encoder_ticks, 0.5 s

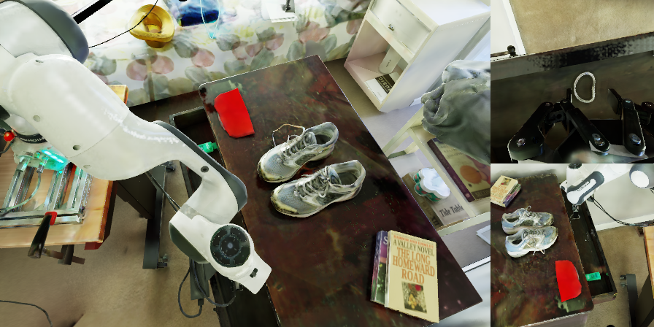R joints -32 50 -4 -96 5 144 -44, 538 -380 -82, -1 2 -100, -10 99 2, 58. Camera 568 -474 731, 2 46 -89, 100 -4 -1
1681,2617,2007,960,2107,3688,1546,58

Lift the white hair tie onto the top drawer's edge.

1684,2610,2004,941,2104,3713,1565,58
